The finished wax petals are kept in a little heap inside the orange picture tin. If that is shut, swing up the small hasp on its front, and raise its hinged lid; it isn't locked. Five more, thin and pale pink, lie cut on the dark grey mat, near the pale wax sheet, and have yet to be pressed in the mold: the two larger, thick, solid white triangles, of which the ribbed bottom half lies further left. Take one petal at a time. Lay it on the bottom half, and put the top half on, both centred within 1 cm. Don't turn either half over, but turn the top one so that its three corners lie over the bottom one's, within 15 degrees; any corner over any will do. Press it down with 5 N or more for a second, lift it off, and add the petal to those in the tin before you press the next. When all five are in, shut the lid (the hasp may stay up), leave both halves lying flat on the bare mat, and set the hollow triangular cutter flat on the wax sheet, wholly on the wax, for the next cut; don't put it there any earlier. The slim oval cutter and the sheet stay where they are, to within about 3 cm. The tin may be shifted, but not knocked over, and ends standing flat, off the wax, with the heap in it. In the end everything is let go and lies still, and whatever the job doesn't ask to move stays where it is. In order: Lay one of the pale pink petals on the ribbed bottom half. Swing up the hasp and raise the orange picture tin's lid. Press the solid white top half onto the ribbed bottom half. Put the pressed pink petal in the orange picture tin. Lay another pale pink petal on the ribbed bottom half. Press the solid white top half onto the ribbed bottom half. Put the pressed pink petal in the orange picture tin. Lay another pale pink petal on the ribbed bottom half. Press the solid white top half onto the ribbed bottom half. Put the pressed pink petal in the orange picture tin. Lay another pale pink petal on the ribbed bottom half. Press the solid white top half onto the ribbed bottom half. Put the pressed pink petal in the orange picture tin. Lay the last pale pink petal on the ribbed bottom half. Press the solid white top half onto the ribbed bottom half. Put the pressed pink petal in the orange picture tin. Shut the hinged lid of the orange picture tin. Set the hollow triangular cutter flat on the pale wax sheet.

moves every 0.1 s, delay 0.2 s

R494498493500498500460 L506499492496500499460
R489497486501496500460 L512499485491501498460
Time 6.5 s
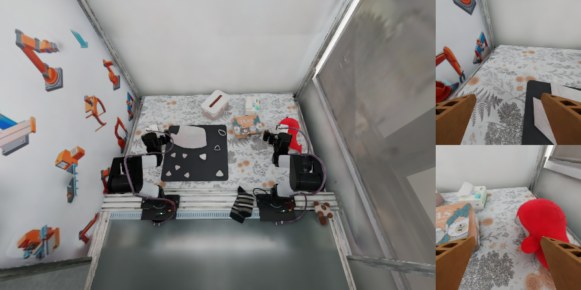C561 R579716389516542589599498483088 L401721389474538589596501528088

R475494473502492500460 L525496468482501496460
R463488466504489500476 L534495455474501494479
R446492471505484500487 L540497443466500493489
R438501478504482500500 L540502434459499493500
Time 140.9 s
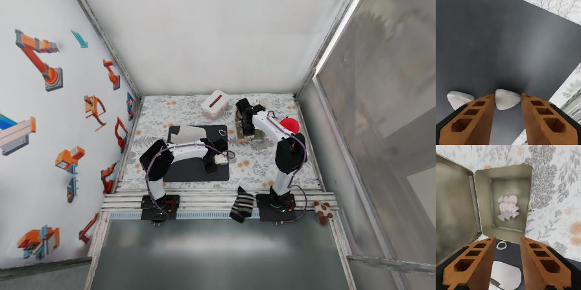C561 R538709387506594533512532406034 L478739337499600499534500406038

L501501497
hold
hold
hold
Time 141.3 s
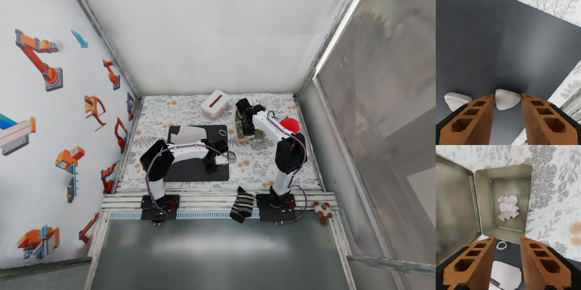C561 R538709387506594533512532406034 L478739336499600499534500406038

L500500500500500500514
L500499500500500500508
R492501496499494500500 L499489500
R482501492497489500500 L498478501
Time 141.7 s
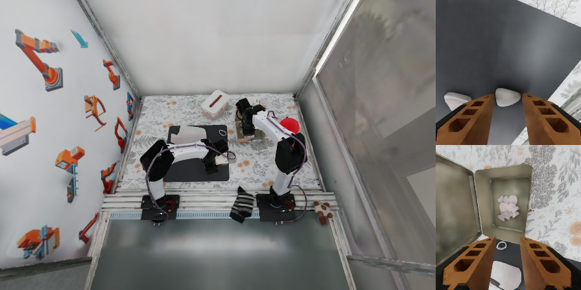C561 R538709387506594533512532406034 L478739336499600499534500406048

R462502483494477499500 L477474512500493500500
R447503476491468498500 L457470524500487500500
R435505469488459496500 L437471536501481499500
R432508464487455494500 L424478538500478500500
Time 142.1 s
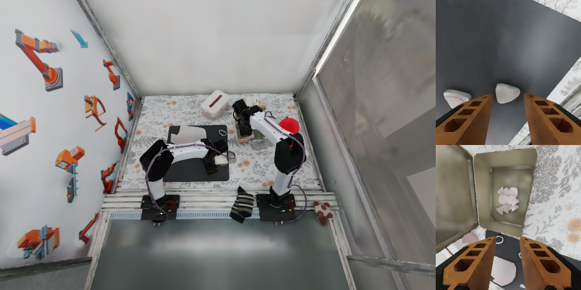C561 R527710385500595531528530409034 L475736338499600499539499408046

R434513461486454493500 L420486533498480501500
R436517459486453492500 L422489531498482501500
R439522460485454492500 L425489531499484501500
R440525461486454492500 L427488530500485500500
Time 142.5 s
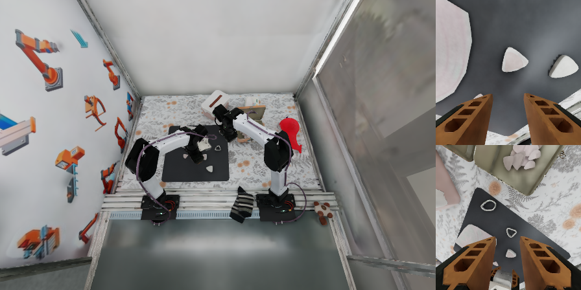C561 R502713377492598520567520428034 L451733352499600499565500424046

R443529461486455491500 L438491525500489500500
R445531461486455491500 L448493523500492500500
R459534467488463491500 L466496518500497500500
R474537472490470492500 L477499515
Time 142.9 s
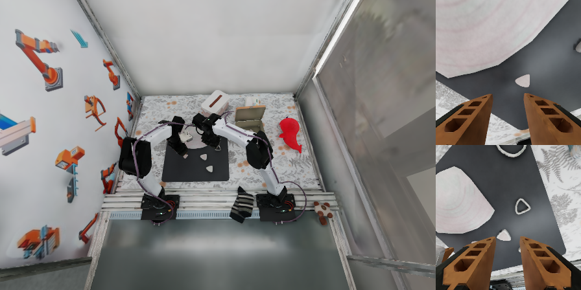C561 R477721367492600506593509464034 L429733361499600499580500440046

R495533481492482492500 L488497509
R503528490494490495500 L494494508502503500500
R505520495496495497500 L497492509502503499500
R505517496497497498500 L497492509502502499500
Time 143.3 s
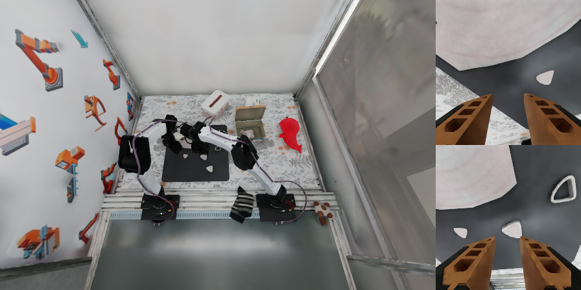C561 R468732362497600498599502486034 L425735362499600496581499441046

R505515497497498498500 L497491509503502499500
R504512498498498499500 L497491508503502499500
R503509498498498499500 L498492506
R504509497497498498500 L499494503
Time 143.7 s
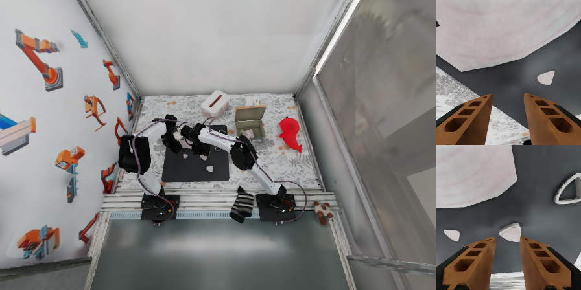C561 R469734361498600498599502488034 L424734364499600498580499440046

R504507498498499499500 L500496501
R504507497498499499500 L500497499
R504507498 L500498499
R503504499 L501498499
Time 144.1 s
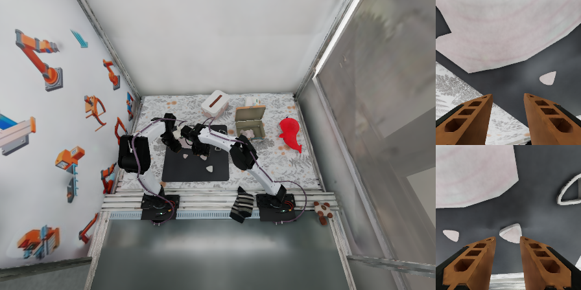C561 R469735361498600497599501488034 L424734365499600499579500439046

L501498499
L501498499
L501498499
L501498499
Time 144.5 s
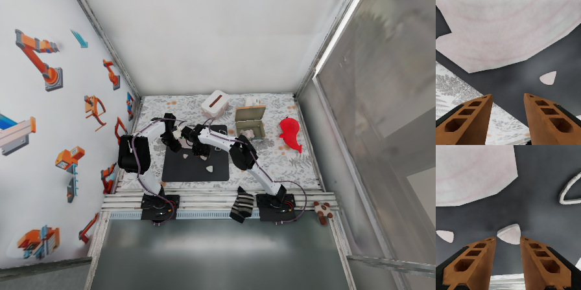C561 R469736360499600496599501489034 L424734365499600499579500439046

L501498499
L501498500
hold
hold
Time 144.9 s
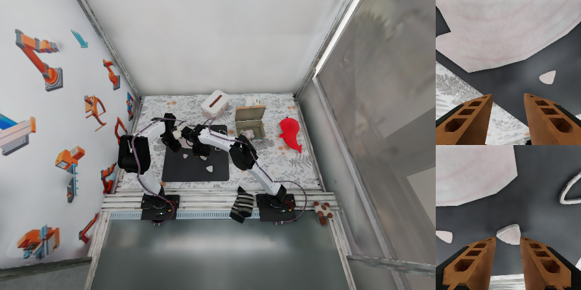C561 R469736360499600496599501489034 L424733365499600498579499439046

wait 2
R500501500500498499500
R500502501500495500500
R500504502500495500500
R500505501500497499500
R500505501
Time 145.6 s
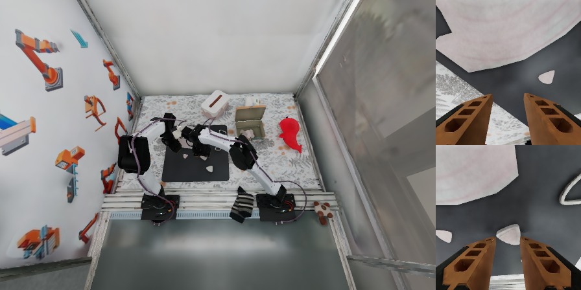C561 R469736360499600496600501493034 L424733365500600499579499439046

R500504500
R500502501
hold
hold
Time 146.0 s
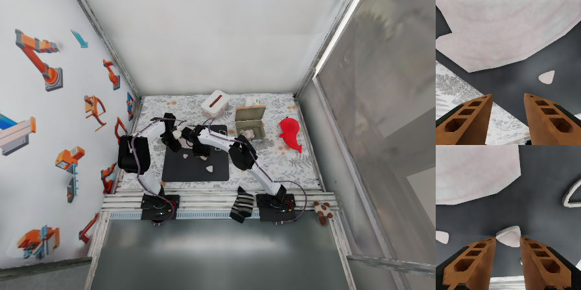C561 R469738360499600495600500493034 L424733365500600499579499439046

R500500501500499500495 L500500500500500500495
R500500501500500500495 L500500500500500500495
R500500501500500500494 L500500500500500500494
R501500500500500499494
R501500500500500499494
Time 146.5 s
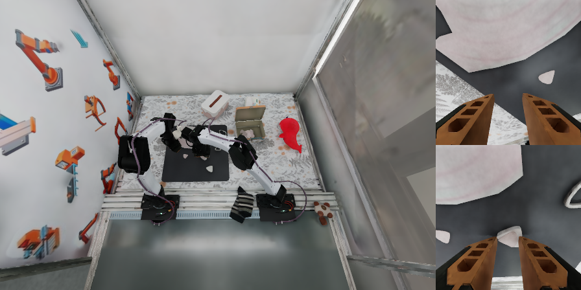C561 R469738360499600496600501494029 L424733365500600499579499439040

R502500500500500499494
R502500500500500499495
R502500500500500499495
R502500500500500499507
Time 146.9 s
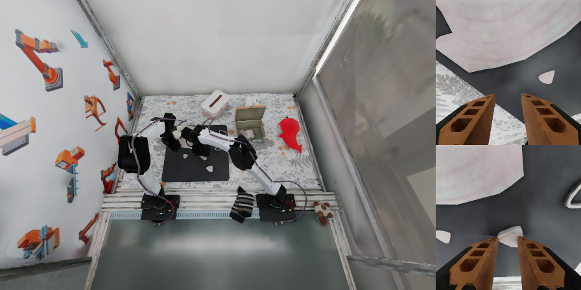C561 R469738360499600495600501494027 L424733365500600499579499439038

hold
R502489500
R502478500
R510462504501505501500 L510498494
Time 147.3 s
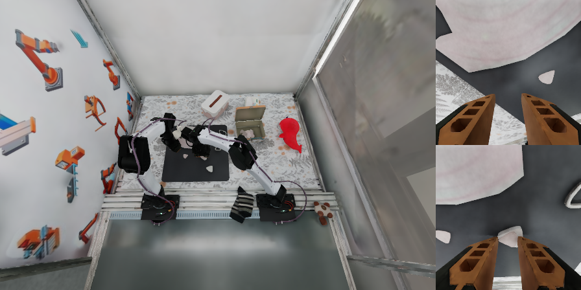C561 R469737360499600495600501494027 L424733365500600499579499439038

R519449508502511502500 L520496489
R543447517506525504500 L535501481
R560438527511538508500 L545508473
R572436535515547510500 L536522473496498501500
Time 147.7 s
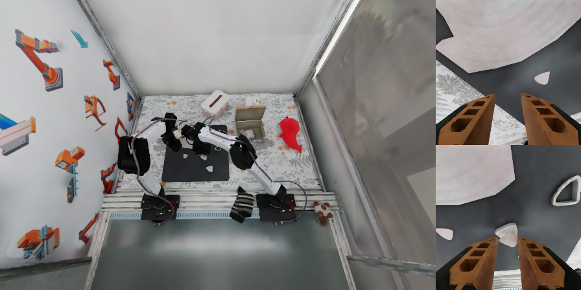C561 R474733362502600493599497487027 L429731364500600502579501438038

R568442543520552512500 L522531479496496502500
R565457545521553512500 L509530491499495501500
R567468542520554510500 L503528498500496501500
R567473542520554510500 L501524500
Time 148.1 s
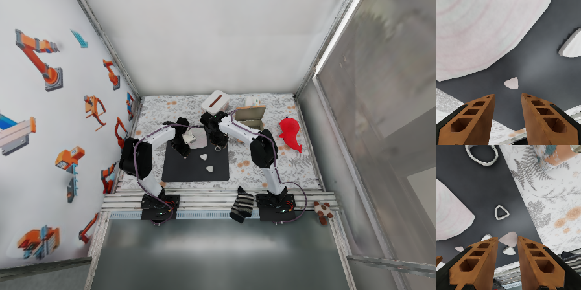C561 R501718371498600505582504443027 L439734357500600499579499438038

R568474544522554510500 L501520499
R560476540522549509500 L501519498
R552477535521543508500 L500518496
R535479528518532506500 L500518496
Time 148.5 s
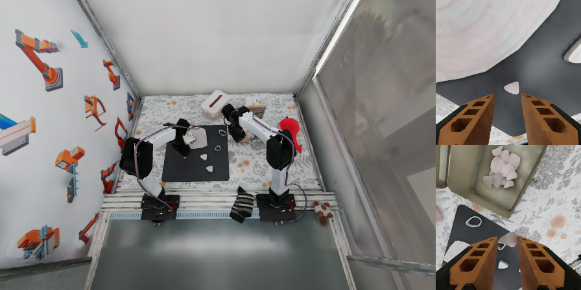C561 R529715382503598519538516409027 L439735358501600501580500440038

R523480521516524505500 L500518495498500502500
R511481514514515505500 L500515496
R505481509512510504500 L500508499
R502481506510506504500 L499503502
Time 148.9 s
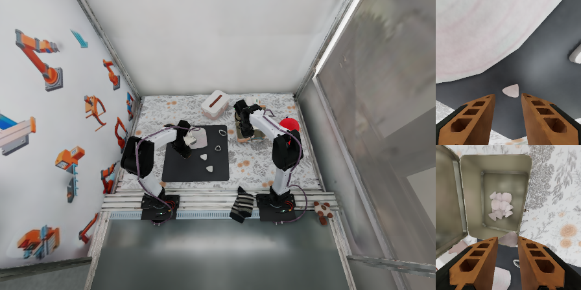C561 R537715386507597525519523405027 L439739356500600498580499440038

R501480506510505504500 L499501502
R501480506510504504500
R501480506510504504500 L498501499
R501482505508503503500 L498500498
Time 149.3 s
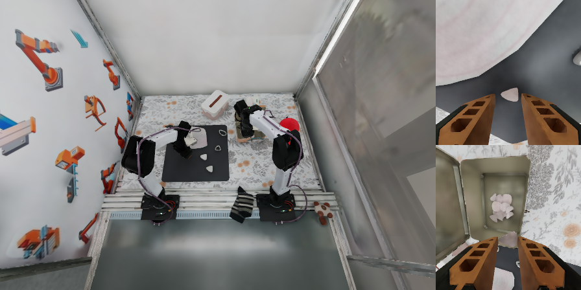C561 R537714386507596526517525405027 L440740357500600499580499440038

R500488504506502502500 L499500498
R500496502
hold
hold
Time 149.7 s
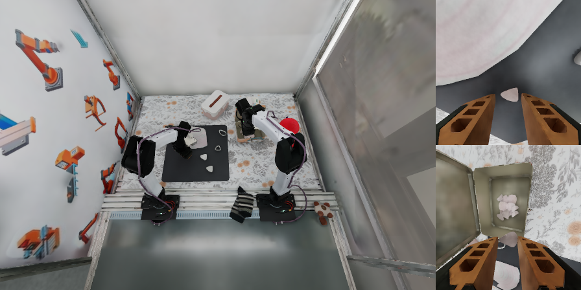C561 R537710387506594533513532406027 L439740357500600499580499440038

hold
hold
R500507505 L501500500499496500500
R499513510 L503500501499491500500
R499525519 L503501501499492500500
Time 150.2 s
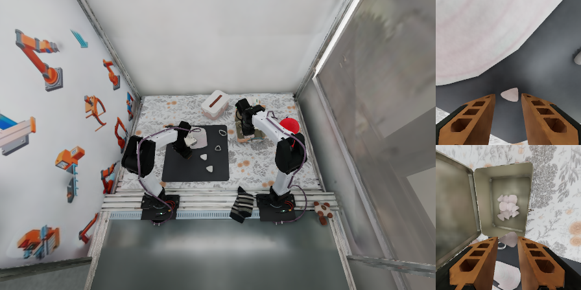C561 R537710387505594533513532406027 L439740357500600499580500440038

R498538527 L502502501500494500500
R499549527497499499500 L501502503500497500500
R498552525496498499500 L501503503
R498546520498497499500 L501502503
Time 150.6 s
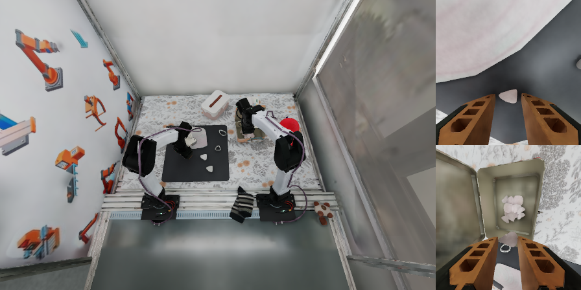C561 R538716393506594534510534406027 L440741356499600498584499446038

R498544517498496500500 L501501504
R498539512498496500500 L502500504
R498534509497496500500 L501500504
R497526505497496500500 L501500504
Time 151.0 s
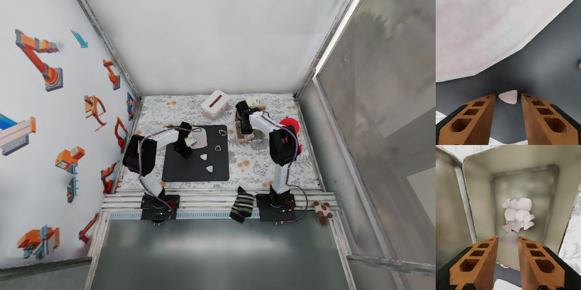C561 R539726398507594535509534406027 L440741356499600497584499446038

R496520503497495500500 L501500504
R496519500496496499500 L501500504
R497519498495496499500 L502500504
R497519497495496499500 L501500504
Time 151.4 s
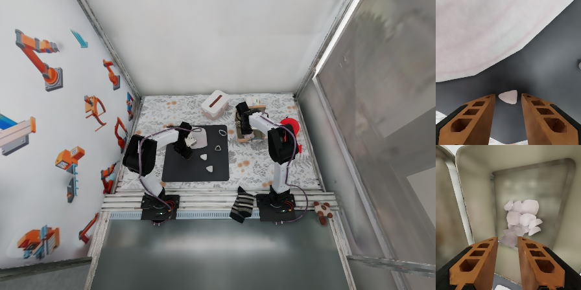C561 R539728400506593537510536407027 L440741356499600497584499446038

R498519497495496499500 L501500503
R497516497495497499500 L501500503
R498510498497497500500 L501500503
R497503499 L501500502
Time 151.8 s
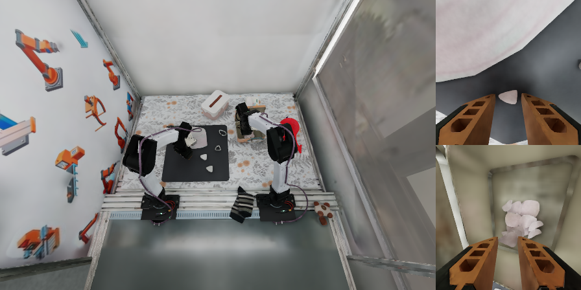C561 R539731400507594534512533406027 L440741356499600497584499446038

R498499500 L501500502
R498498500
hold
hold
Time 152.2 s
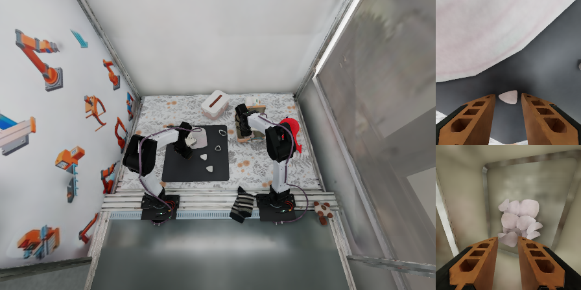C561 R538733400506594532514531406027 L440741356499600497584499446038

hold
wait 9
R501499500500501500514 L501500501500500499495
R500499500500501500506 L501500501500500499495
R500499500 L501500501500500499494
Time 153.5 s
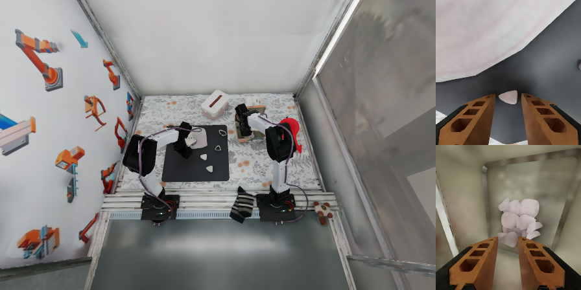C561 R538733400506594532514531406032 L440741356499600498584500446036

R500499500 L501500501500500499494
L501500500500500499494
L501500500500500499494
L500500500500500499494
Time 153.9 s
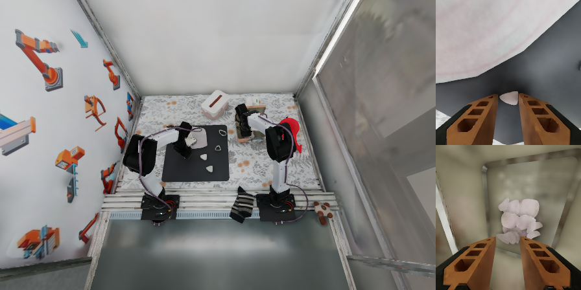C561 R538733400506594532514531406034 L440741357499600498584500446028

R500498502 L500500500500500500494
R500498502 L500500499500500500495
R500498502 L501500499500500500495
L500500499500500500507
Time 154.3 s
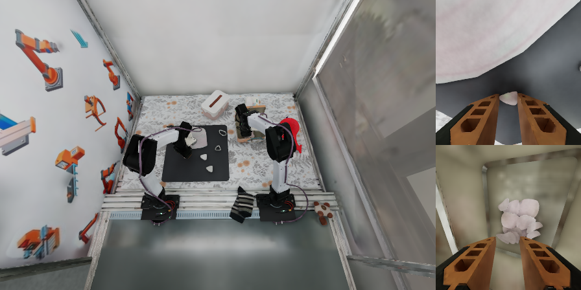C561 R538732400506594533513532406034 L440741357499600498584500446026

hold
L500490499
L500479499
R500490496 L508464500500495499500
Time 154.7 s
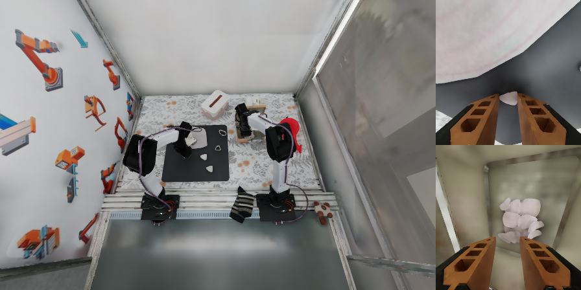C561 R538732400505594533513532406034 L440741357499600498584500446026

R499480493 L515449498500490500500
R499463484 L539452492500474500500
R499447476 L558461484499460500500
R499440468 L560477480497456501500
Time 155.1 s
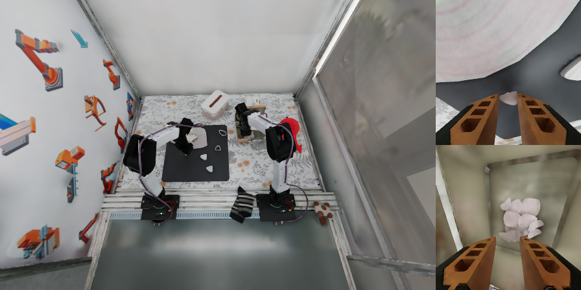C561 R538730400506595532512531406034 L446733360500600501588500453026

R500443463 L551490481495455501500
R504461466 L530501485494464502500
R507476471497500498500 L517503488495474503500
R506489480497500497500 L506498491497484502500
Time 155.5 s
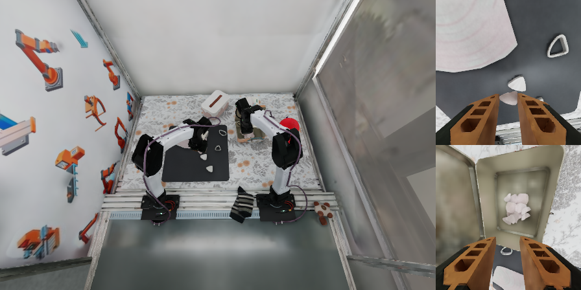C561 R536712392503593535512535407034 L469729357502600502599499486026

R505494486498500498500 L502495493498491501500
R503495490 L499492494498495501500
R503495492 L498492495498497501500
R502494492 L498492495
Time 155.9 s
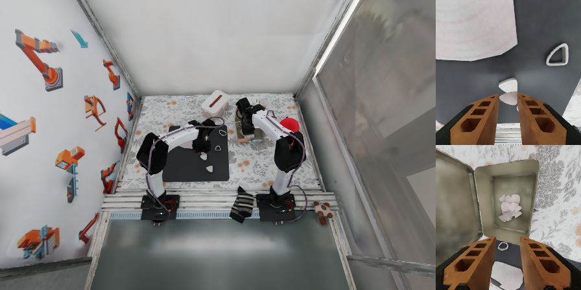C561 R537711389504594533512532406034 L471731356501600501600499499026

R502494492 L498492495
R502496493 L498493495
R502499495 L498495495
R503504496 L499496496
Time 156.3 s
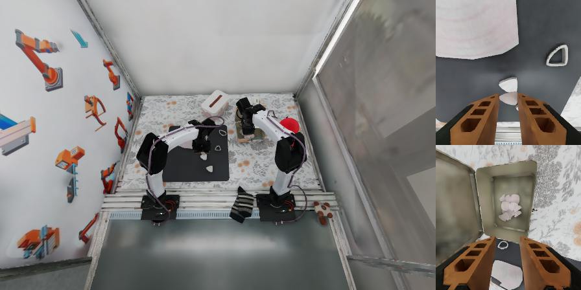C561 R537709388504594534512534407034 L470730355500600499600500501026

R502505497 L500496498
R501504498 L501497500
L502497501
L501497501
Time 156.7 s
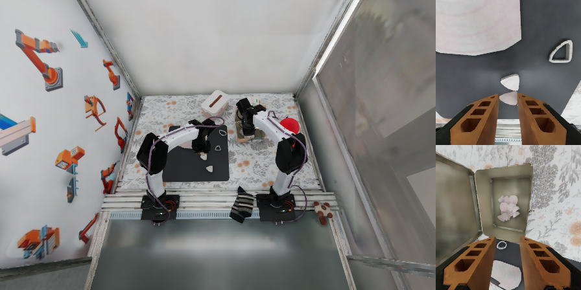C561 R538709387505594533512532406034 L470730354499600498600501501026

L501497501
L501498501
L501498501
L501498501
L501498501
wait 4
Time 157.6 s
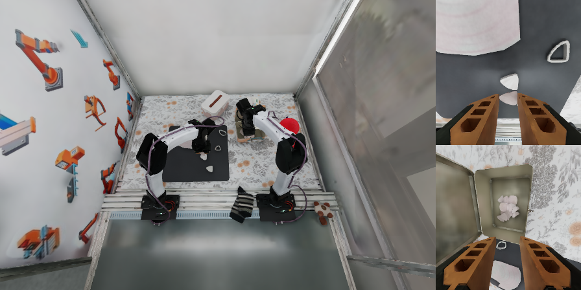C561 R538709387505594533513532406034 L470729354500600499600500501026

hold
L501509500500502500500
L502518499500503500500
L502523499500503500500
L500528499
L499528498
L498527499
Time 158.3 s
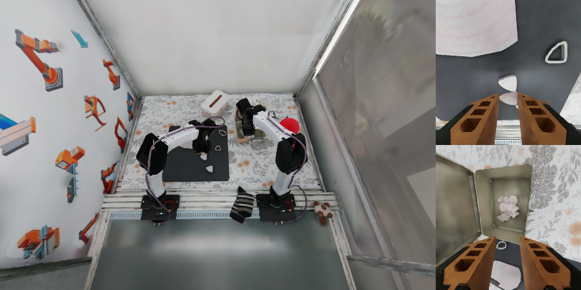C561 R538709387505594533513532406034 L471731355501600500600499501026

L498525499
L498525498498502502500
L497524497498502502500
L496523496497502502500
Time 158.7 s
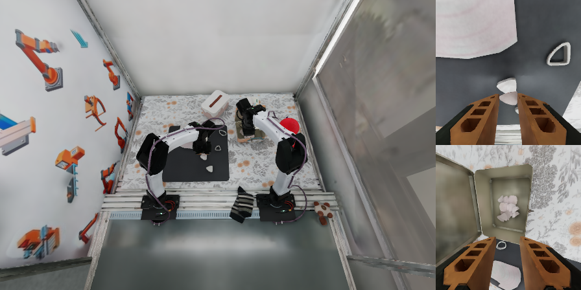C561 R538709387505594533513532406034 L472732355502600501600498501026

L496522496497502503500
L496520496497502503500
L496520496497502503500
L496520496497502503500
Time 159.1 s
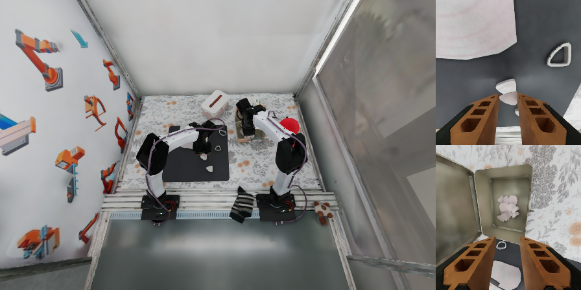C561 R538709387505594533513532406034 L472733355502600502600498501026

L496518496497502502500
L498511498
L500504501
L500500502
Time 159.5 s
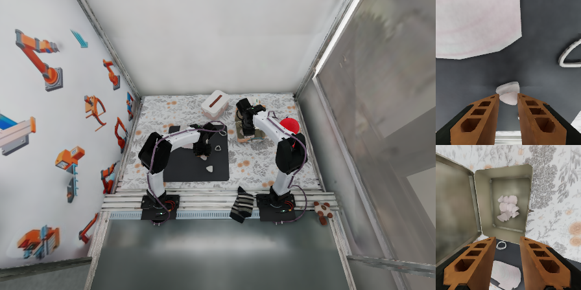C561 R538709387505594533513532406034 L470738354500600499600500499026

hold
hold
L499499499500500500523
L500499499500500501523
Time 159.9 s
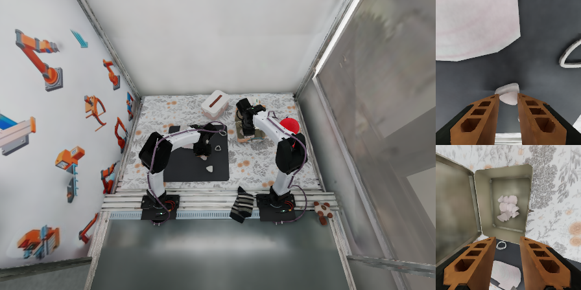C561 R538709387505594533513532406034 L471738354500600499600500498030

L500489499500500501514
L499480499
L509475481500498501500
L518471464500496500500
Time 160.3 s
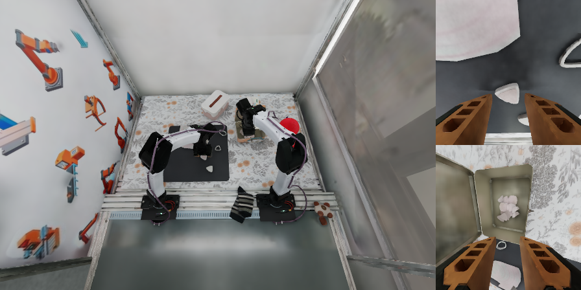C561 R538709387505594533513532406034 L471738354500600499600500498048

L524478452501494500500
L522486449501492500500
L510500461500490501500
L503509475500490501500
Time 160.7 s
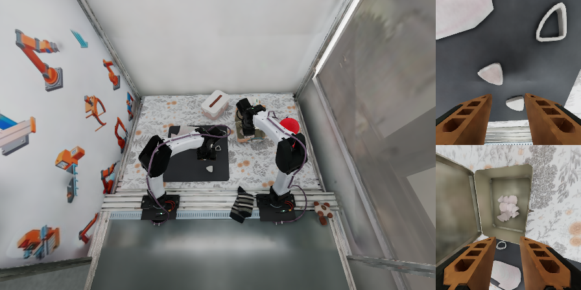C561 R538709387505594533513532406034 L479734342501600499600499495048

L501507491501491499500
L503504500503493498500
L504499503503494497500
L503498502503496498500
